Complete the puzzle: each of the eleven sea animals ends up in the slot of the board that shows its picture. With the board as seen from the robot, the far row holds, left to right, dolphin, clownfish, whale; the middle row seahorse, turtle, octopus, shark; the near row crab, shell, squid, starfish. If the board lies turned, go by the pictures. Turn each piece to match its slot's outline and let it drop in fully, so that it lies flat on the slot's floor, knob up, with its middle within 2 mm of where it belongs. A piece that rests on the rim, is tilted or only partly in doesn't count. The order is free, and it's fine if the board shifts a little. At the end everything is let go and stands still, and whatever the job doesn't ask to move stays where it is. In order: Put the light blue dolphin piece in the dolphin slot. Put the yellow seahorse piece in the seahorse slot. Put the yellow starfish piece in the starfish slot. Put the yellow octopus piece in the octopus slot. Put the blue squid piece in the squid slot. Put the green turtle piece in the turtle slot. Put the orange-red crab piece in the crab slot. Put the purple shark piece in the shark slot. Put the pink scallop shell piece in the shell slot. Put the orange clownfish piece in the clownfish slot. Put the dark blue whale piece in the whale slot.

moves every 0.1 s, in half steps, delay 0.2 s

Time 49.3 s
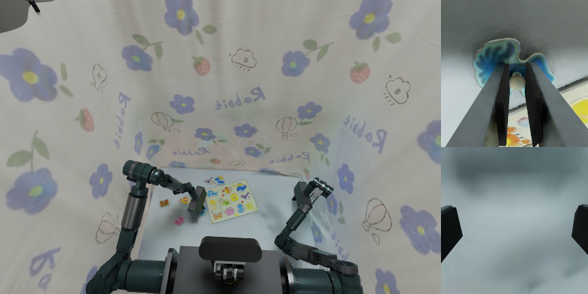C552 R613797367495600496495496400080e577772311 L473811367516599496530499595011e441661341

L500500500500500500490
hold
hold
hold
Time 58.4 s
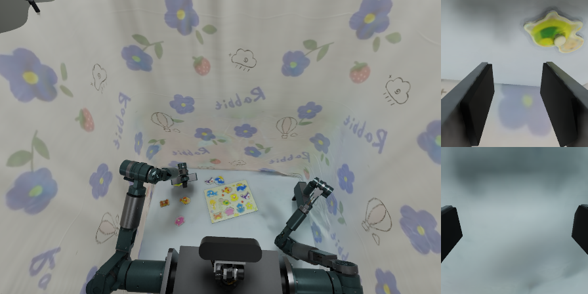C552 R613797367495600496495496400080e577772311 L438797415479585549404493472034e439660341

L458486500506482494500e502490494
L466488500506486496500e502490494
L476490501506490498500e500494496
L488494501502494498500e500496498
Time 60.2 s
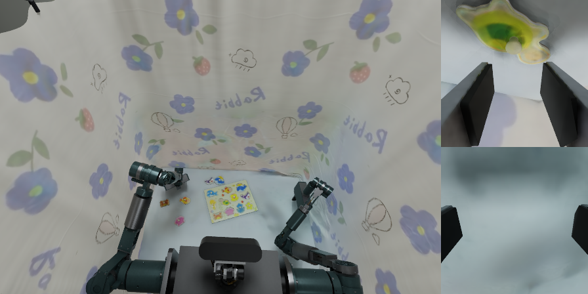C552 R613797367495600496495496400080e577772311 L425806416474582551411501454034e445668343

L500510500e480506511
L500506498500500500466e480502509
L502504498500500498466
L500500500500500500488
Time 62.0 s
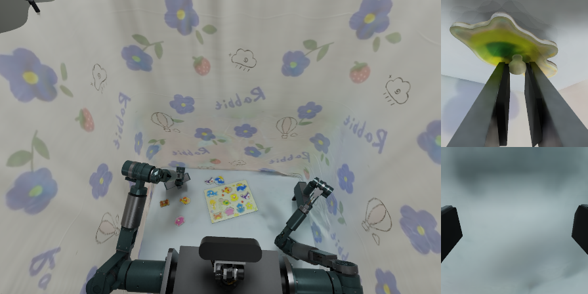C552 R613797367495600496495496400080e577772311 L429800415474581552411501454010e441664343

L608498463504506500490e533504484
L614498463506506500490e522508491
L614502463506506496490
L610502461504508498490
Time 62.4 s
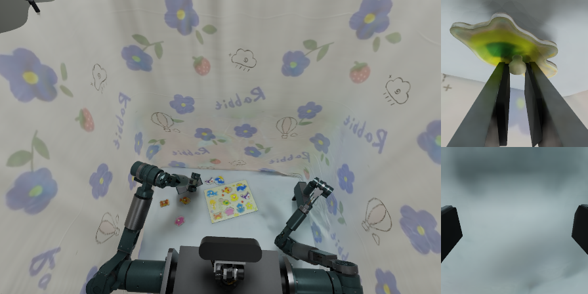C552 R613797367495600496495496400080e577772311 L449800407476580555410502457010e447663339

L610500461504506500490e526520493
L614500461504506498490e505532512
L614504459502506496490
L610508459504506498490
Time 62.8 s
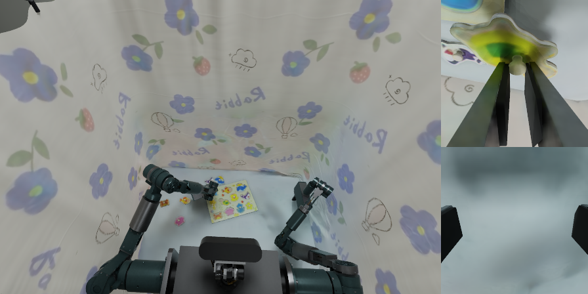C552 R613797367495600496495496400080e577772311 L473799399479578559408505461010e454668337

L614510459504506498490e490584536
L602522459502504496490e488602539
L596528462
L563524469498502498490
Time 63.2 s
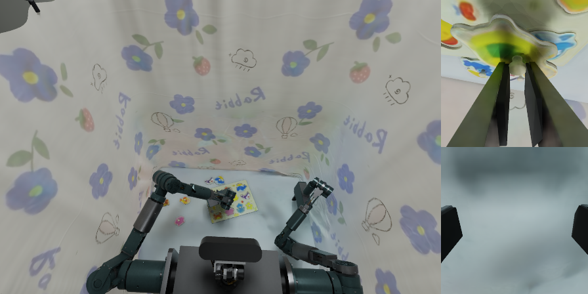C552 R613797367495600496495496400080e577772311 L496800392482575563406507466010e453681342

L533516481e492554510
L512508489e486538511
L501510488
L498508490
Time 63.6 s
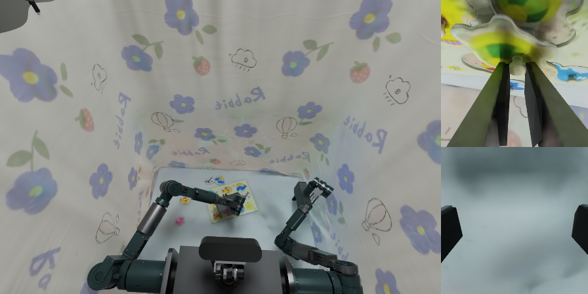C552 R613797367495600496495496400080e577772311 L508803387484575564406508467010e452696346

L498508492e484528509
L498508492e479536513
L500510490
L500506494
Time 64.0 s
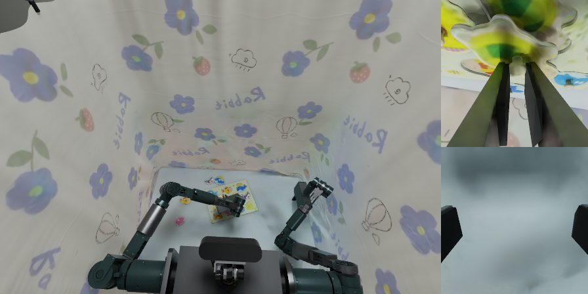C552 R613797367495600496495496400080e577772311 L507805386484575564406508467010e450701347

Le494508502
hold
hold
hold
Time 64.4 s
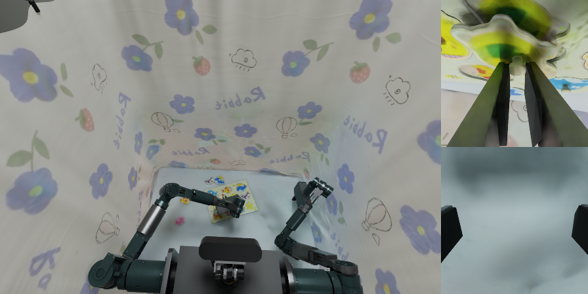C552 R613797367495600496495496400080e577772311 L507806385484576563406508466010e449704348

hold
L500504496502502500490
L500510492
L500510492e486528505
L498508494e480534507
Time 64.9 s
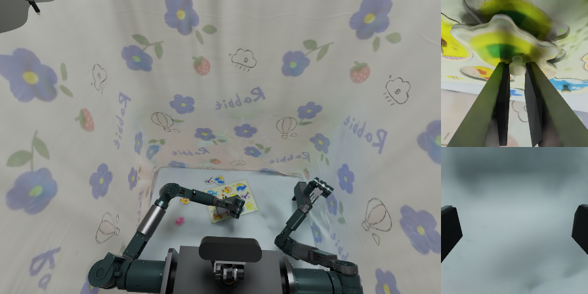C552 R613797367495600496495496400080e577772311 L507806385485575564406509467010e448704348

L498510490
L498504494
L498502494
L500502494e484528505
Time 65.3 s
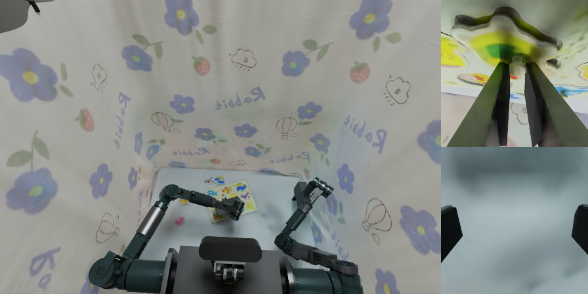C552 R613797367495600496495496400080e577772311 L507808383485575565406509468010e446710349

L500502496e480534505
L498506490
L498502494
hold
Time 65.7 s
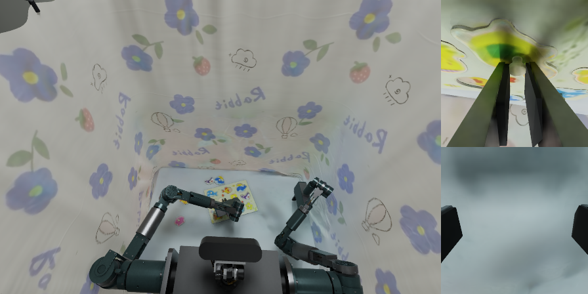C552 R613797367495600496495496400080e577772311 L506808382485575564406509468010e445713349

L500500500500500498524
L500500500500500498524
L500500500500500500511
hold
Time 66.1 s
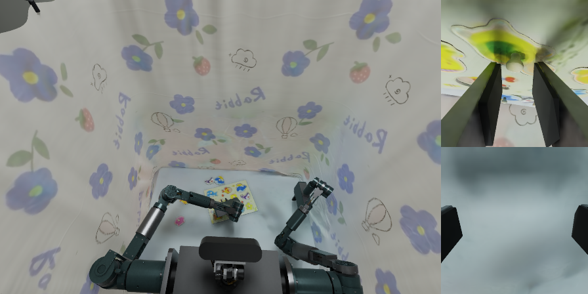C552 R613797367495600496495496400080e577772311 L506808382485575564406509468028e444713349

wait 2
L500488500
L500474500
L494456498e478492509
L486444495e471488513
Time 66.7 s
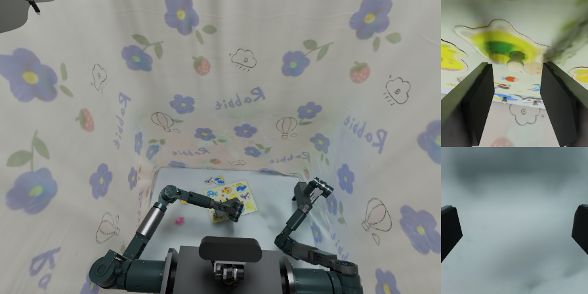C552 R613797367495600496495496400080e577772311 L506806381485575564406509468034e443712350

L473452485
L463460482
L467474485
L473484489
